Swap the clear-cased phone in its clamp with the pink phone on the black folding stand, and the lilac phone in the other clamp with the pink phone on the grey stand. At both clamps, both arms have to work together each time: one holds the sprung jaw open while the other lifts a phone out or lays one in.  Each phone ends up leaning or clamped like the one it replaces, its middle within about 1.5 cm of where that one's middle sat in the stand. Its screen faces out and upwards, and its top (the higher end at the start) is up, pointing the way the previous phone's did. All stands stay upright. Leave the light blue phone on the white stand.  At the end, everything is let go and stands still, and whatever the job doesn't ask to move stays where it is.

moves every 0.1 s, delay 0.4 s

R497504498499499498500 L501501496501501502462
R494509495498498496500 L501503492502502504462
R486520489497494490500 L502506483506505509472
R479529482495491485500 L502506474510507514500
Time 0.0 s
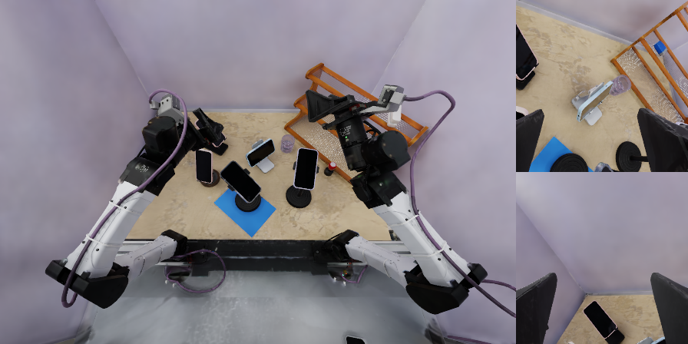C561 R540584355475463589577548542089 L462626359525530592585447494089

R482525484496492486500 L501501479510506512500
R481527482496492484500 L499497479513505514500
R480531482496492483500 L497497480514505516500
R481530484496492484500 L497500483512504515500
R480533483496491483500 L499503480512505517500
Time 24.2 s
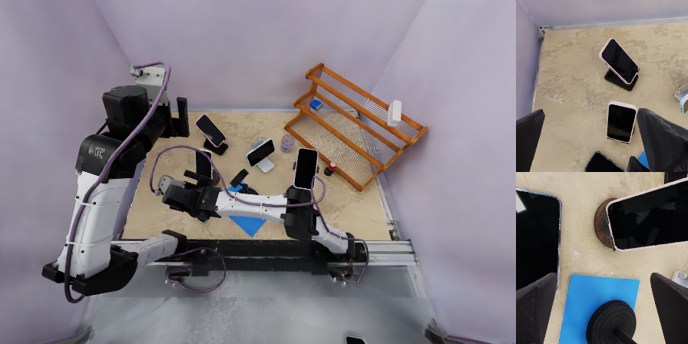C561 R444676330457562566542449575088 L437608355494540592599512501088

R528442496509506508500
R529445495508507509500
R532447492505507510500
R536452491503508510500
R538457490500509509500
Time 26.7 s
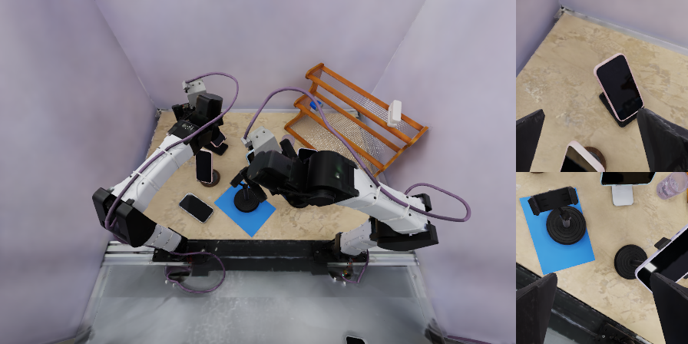C561 R510625319470566568582481555088 L447639383455537581589508546088

R534499501487508505500 L506531518504481500500
R533502505488509506500 L503537513501481502500
R531506508489509507500 L502540509499481503500
R528508511491508506500 L501537506498482504500
R527512513493508505500 L498537499497483506500
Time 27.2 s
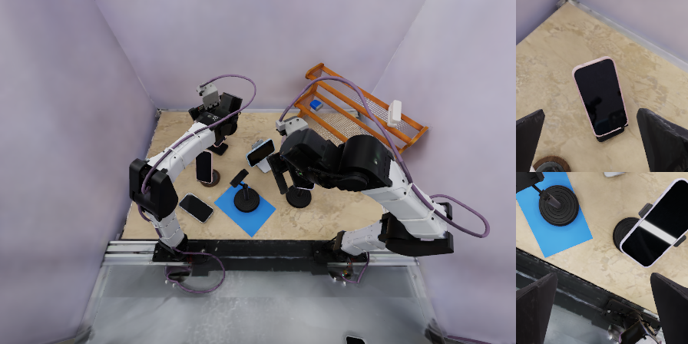C561 R526624320474575561589494545088 L452651395442536573578501562088

R525514516495508504500 L494536492496484507500
R526517519496510503500 L492535487495485508500
R517510516499506503500 L491524486496488508500
R513510514500505503500 L490516484496491509500
R510511511502503502500 L490508483496493509500
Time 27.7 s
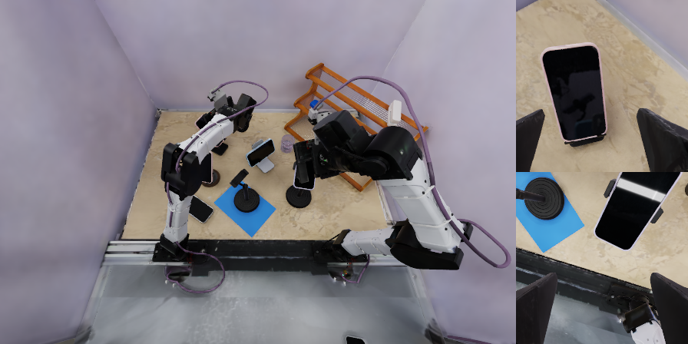C561 R542629324480582554596506527088 L456667404430539560564497577088

R512513511502505501500 L491502486498495509500
R512510511502505501500 L493501488498496509500
R509506512503504501500 L493504488497497509500
R506504512503503501500 L493504489496497509500
R503502510503501500500 L494503490496498510500
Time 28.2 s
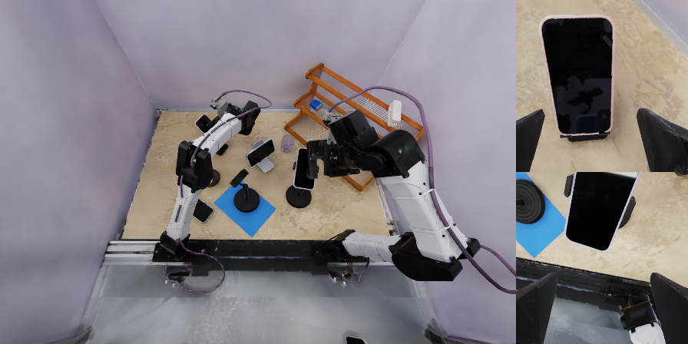C561 R550636327486585551599507516088 L455675403424540551555498583088

R501500509503500500500 L494500490496499510500
R501500509504500501500 L493499490496500510500
R503502509503501501500 L493498490497500510500
R504502509503502500500 L494498490497500510500
R503501510504502500500 L494498490496500509500
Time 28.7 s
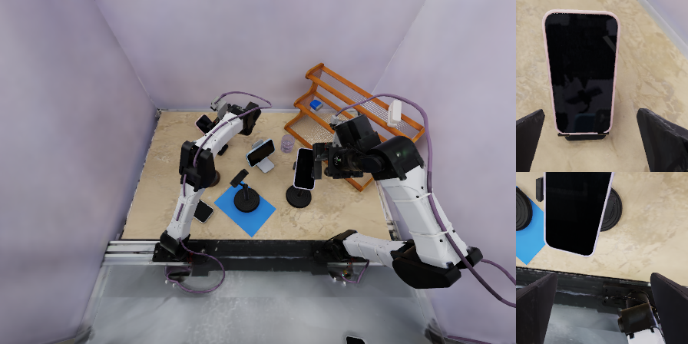C561 R555640328489585551599507509088 L455677403423540549552496585088

R501500510504501500500 L495500491496500507500
R500498509504500500500 L495501494497500505500
R499495509504500500500 L496503497498500503500
R499495509503500500500 L498503499
R499495508503500500500
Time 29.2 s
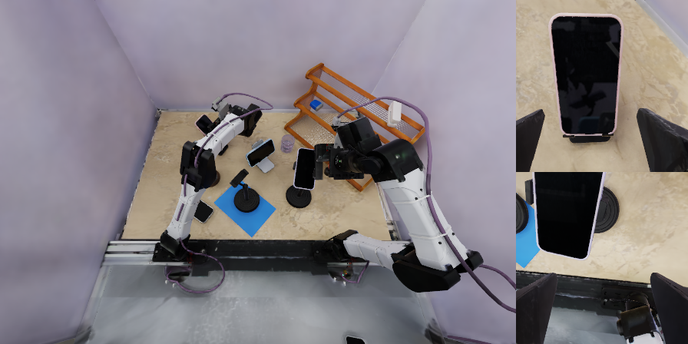C561 R557643329490585551599507507088 L455675402421537549552499585088

R499495508
R498496507
R499496506
R499497505
R500497503
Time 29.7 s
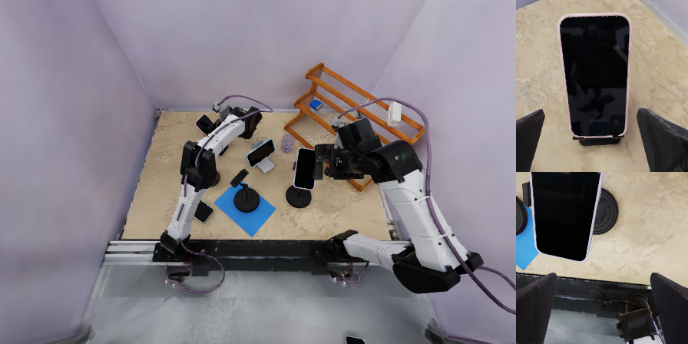C561 R557643329490585552600507507088 L454676400419534548552504585088

R500497502
R501497501
R501498501
hold
hold
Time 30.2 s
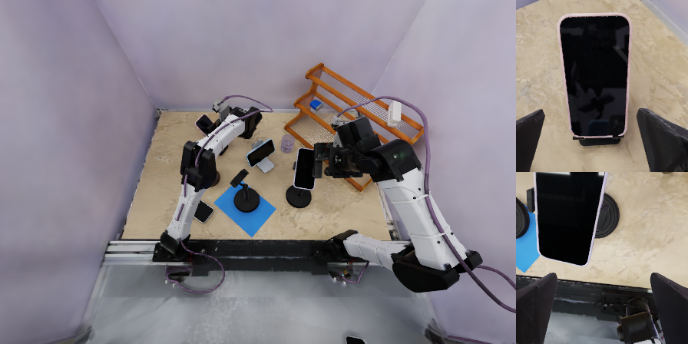C561 R556643331490584553599507507088 L454676400419534548552504585088

hold
L497502502
L494505505500499499500
L490509508
L488509510501499498500
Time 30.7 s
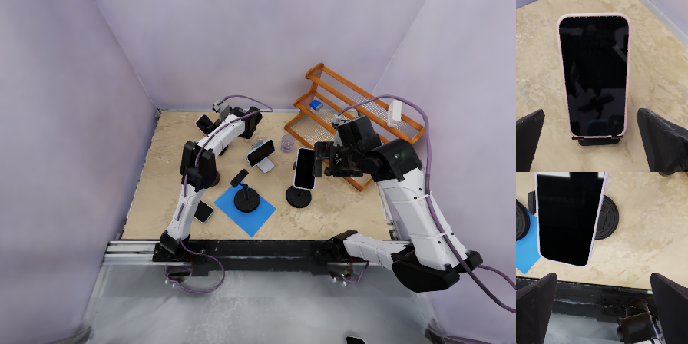C561 R557642331490583554599507507088 L454676400419534548552503585088

L485512510
L486507508
L490501508502499497500
L493497507503500496500
L494497506503500496500
